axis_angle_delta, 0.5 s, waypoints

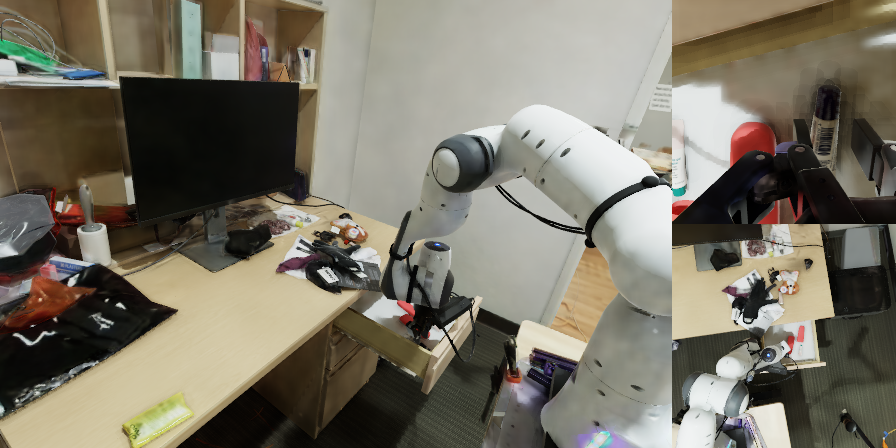R 369 372 -170, 13 -4 -99, -94 32 -13, 32. Camera -580 163 603, 78 47 -42, 55 -83 11

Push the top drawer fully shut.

position: 4.2 -4.7 10.4; rotation: 0.10 0.32 -0.94 26.8; gripper: 3.2
